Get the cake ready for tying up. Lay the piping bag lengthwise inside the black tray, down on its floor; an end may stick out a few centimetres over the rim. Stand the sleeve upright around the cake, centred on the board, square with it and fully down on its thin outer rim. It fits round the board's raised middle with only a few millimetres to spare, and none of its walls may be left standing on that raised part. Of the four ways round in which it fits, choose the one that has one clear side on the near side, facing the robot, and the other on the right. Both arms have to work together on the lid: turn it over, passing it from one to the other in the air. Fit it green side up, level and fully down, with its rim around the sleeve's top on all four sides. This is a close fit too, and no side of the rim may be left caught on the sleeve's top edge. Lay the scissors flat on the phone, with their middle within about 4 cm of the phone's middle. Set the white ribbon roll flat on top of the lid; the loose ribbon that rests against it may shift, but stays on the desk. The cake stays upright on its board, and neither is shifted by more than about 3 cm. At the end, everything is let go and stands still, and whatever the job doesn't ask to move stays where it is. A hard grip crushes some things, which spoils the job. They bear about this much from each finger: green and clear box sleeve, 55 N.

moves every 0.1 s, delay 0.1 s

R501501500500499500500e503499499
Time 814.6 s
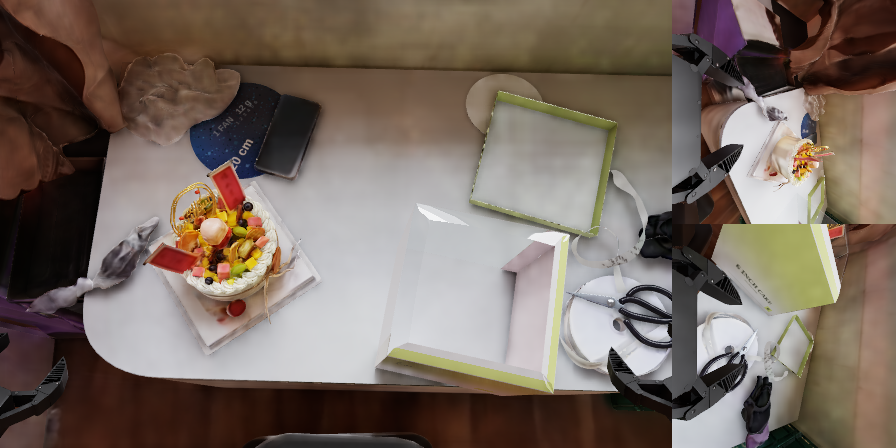C573 R611718278472560575593499536094e577697167 L391720276531558575593497464094e424697164

R504504499499496498500e511494498
R509508498497493496500e523488497
R512511497495490495500e533481497
R515513497494487495500e541475498
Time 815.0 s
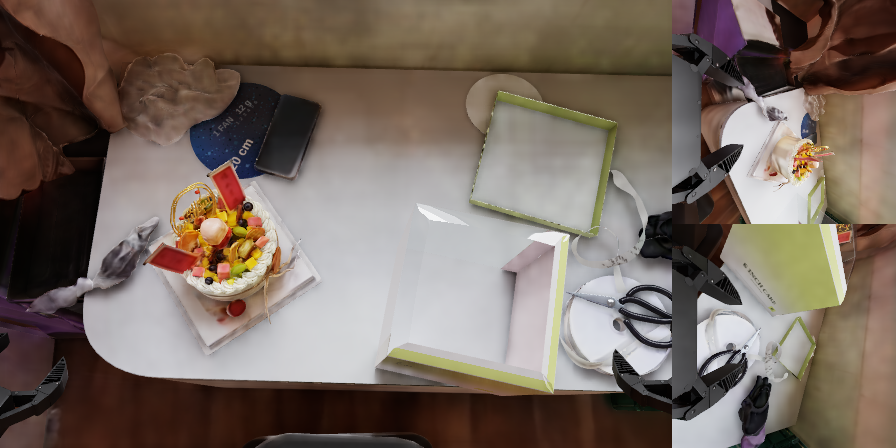C573 R613720278469563571590496543094e583693166 L391720276531558575593497464094e424697164

R518514496493485494500e547468501
R520515496493484494500e550462506
R521514497492482494500e551458512
R522513498492482494500e550455520
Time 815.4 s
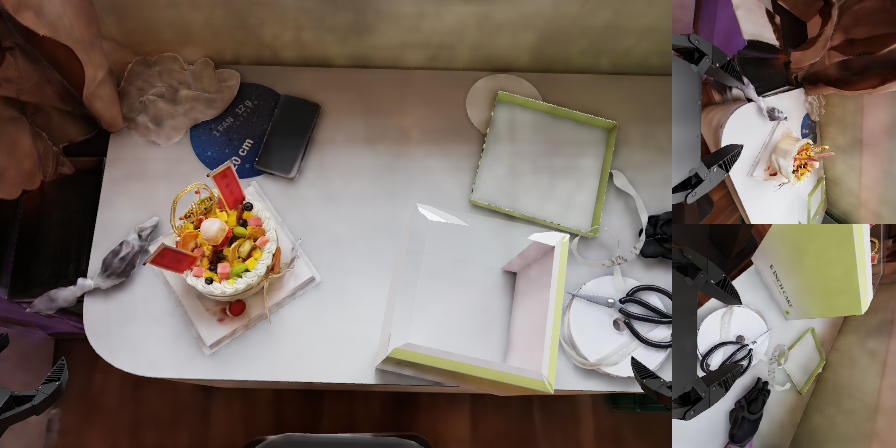C573 R620724278459571557577493563094e602680168 L391720276531558575593497464094e424697164

R521510501492482494500e546454527
R520509503492482495500e541455534
R516506507493483496500e535458540
R514505509494484496500e528463543
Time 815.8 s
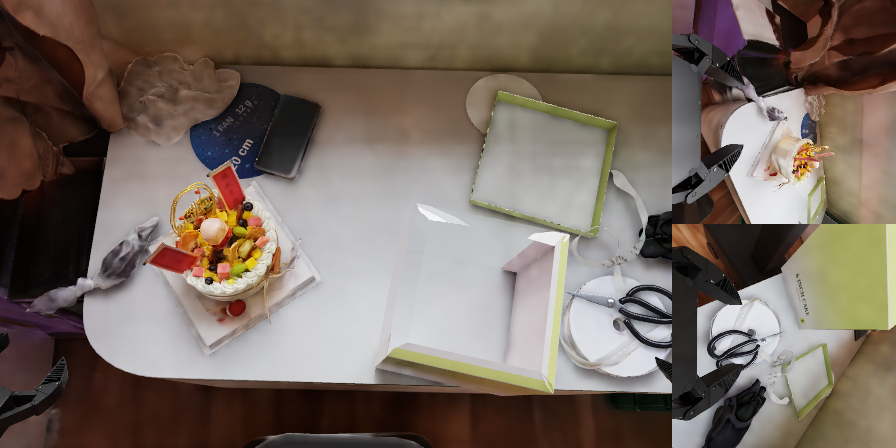C573 R627727279452579538557495582094e621662179 L391720276531558575593497464094e424697164

R509505512495485496500e522468545
R506505513496486497500e516475544
R503505513496488498500e510481541
R501504511497491498500e506486535
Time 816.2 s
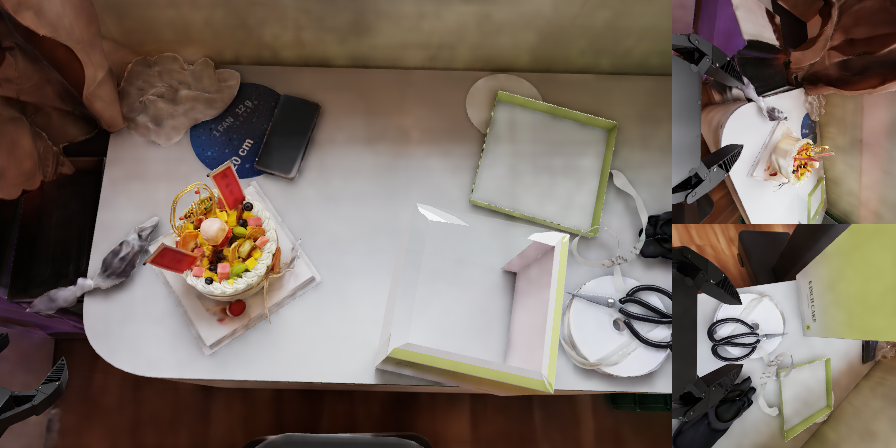C573 R630727285448583522537498593094e630649196 L391720276531558575593497464094e424697164

R499503509498493499500e503491525
R500502505499496500500e501496516
R501502501e500499506
R501502499
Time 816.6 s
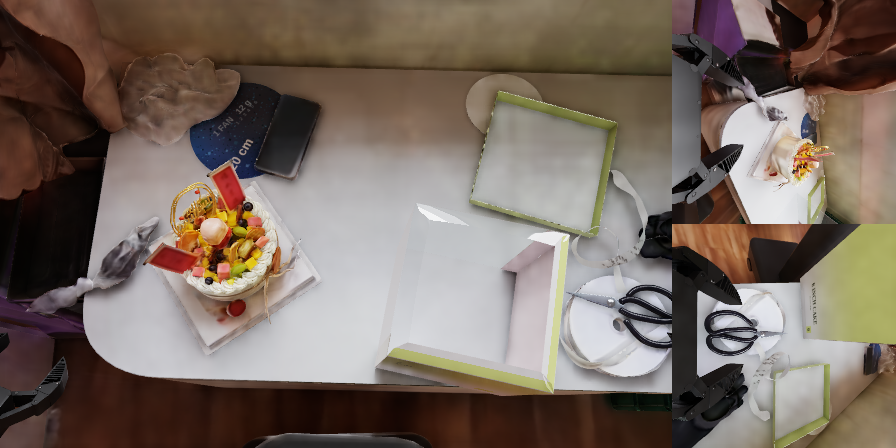C573 R629728289447584516529500596094e632646206 L391720276531558575593497464094e424697164

hold
hold
hold
R501504500500500499490
R501507500500500499490
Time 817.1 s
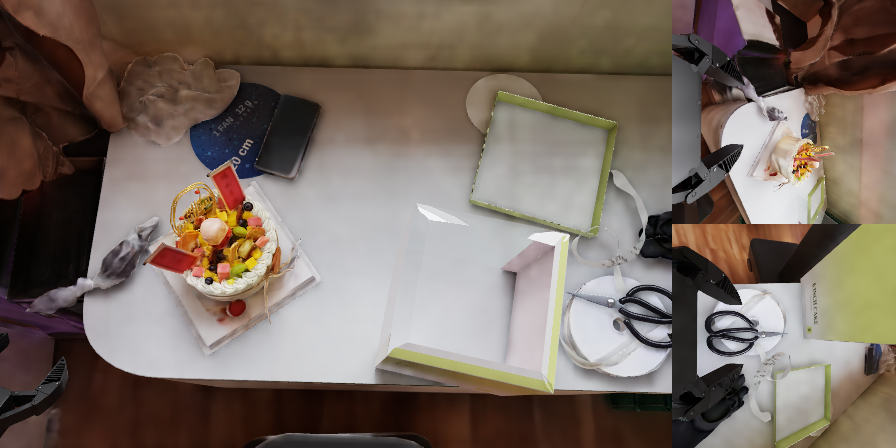C573 R630729289448584516529500596094e632646206 L391720276531558575593497464094e424697164

R500512500500500500472
R500516499500500500476
R500520497499501500465
R500521498499501500475
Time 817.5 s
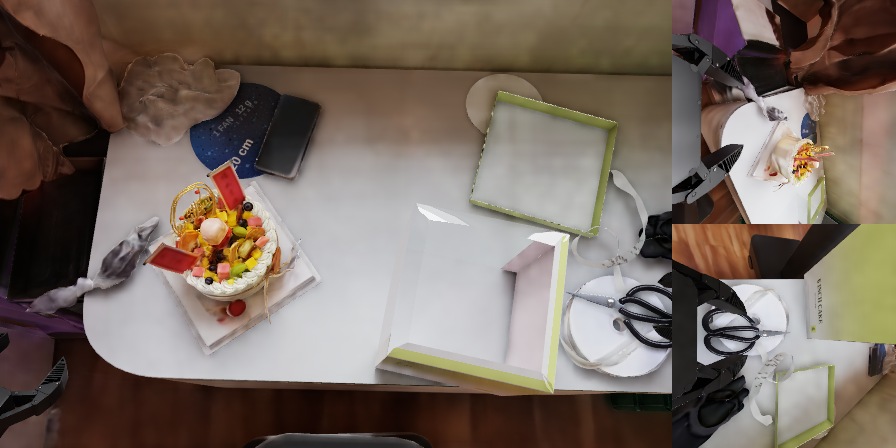C573 R629734289448584516529499596067e632646209 L391720276531558575593497464094e424697164

R501519498499500500483
R501517497499500500492
R501513497
R501510498
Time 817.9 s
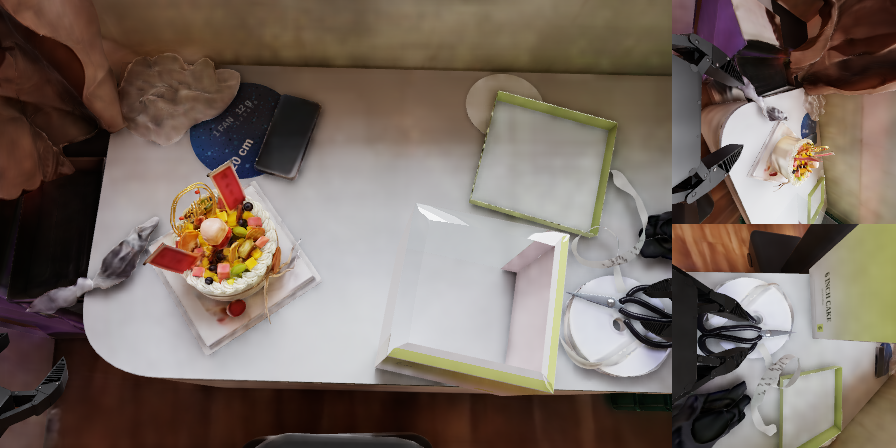C573 R629740289448584516529500596046e632646213 L391720276531558575593497464094e424697164

R501505499500500500460
R501502498499500499460
R500501499500500500465
R500501499500500500466
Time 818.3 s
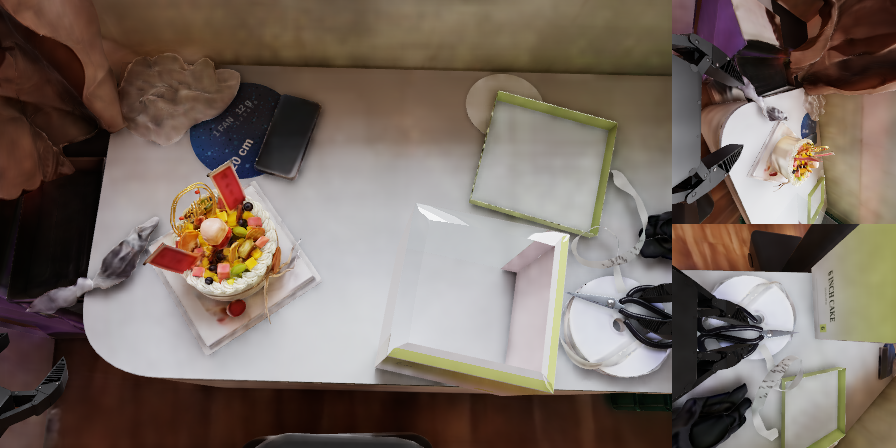C573 R629742289448584516529500596034e632646215 L391720276531558575593497464094e424697164

R501501499500500500466
R501501499499500500466
R500493499
R500486499
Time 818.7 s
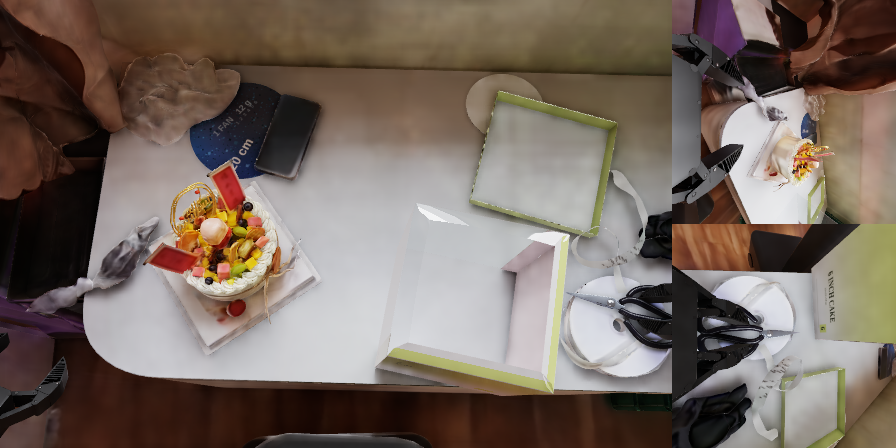C573 R630742288448584515529501596034e632646215 L391720276531558575593497464094e424697164

R499480503
R498478504
R498486504
R498494504
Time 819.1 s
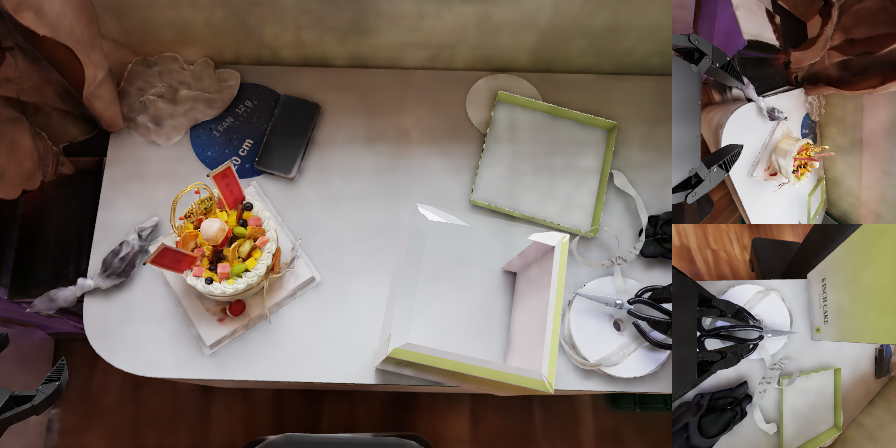C573 R630736288448584514529502596034e632646210 L391720276531558575593497464094e424697164

R498498502
R498498502
R498498502
hold
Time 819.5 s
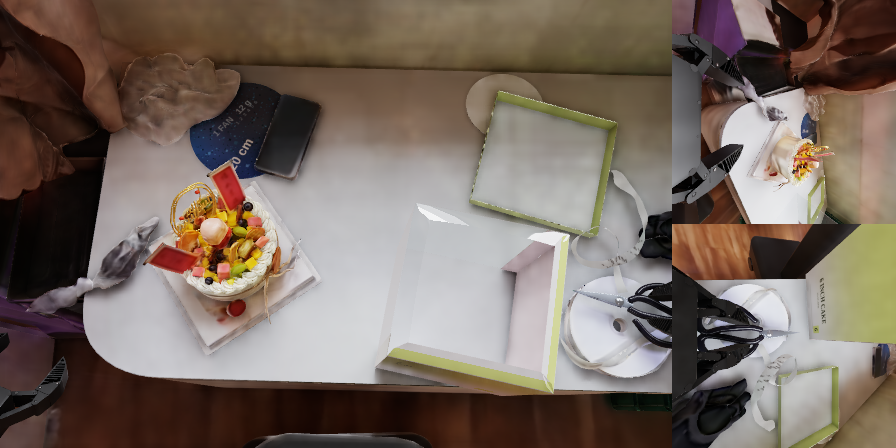C573 R630735288448584515529501596034e632646209 L391720276531558575593497464094e424697164

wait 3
R496489502
R492479505
R483468522502502500490
R477463535501504500490
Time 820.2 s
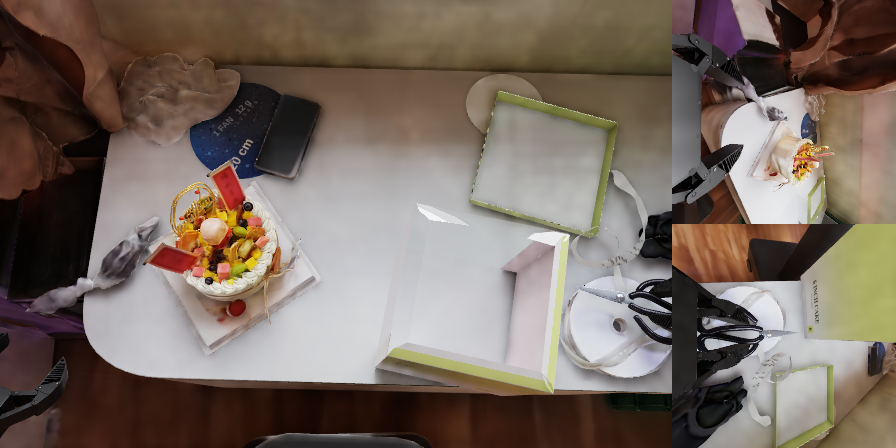C573 R628731289448584515529501596034e632646207 L391720276531558575593497464094e424697164

R474470550501505500490
R475481560501506500490
R477488563501507499490
R481491562500509499490
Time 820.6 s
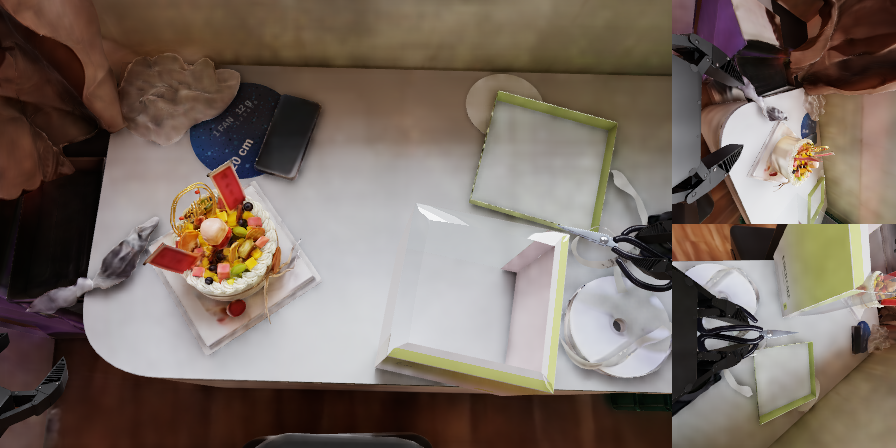C573 R618718312449584521539500592034e632642218 L391720276531558575593497464094e424697164

R479492560499509499490
R476492560500509499490
R469492555500509499490
R463492551500509499490
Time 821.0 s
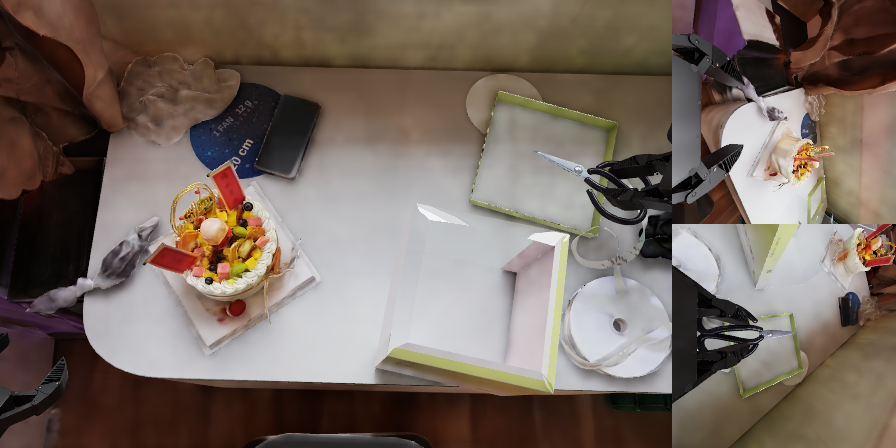C573 R608714338453584528551500586034e627637239 L391720276531558575593497464094e424697164

R453491543500508500490
R447491536500507500490
R441492526500506499490
R436492518500506499490
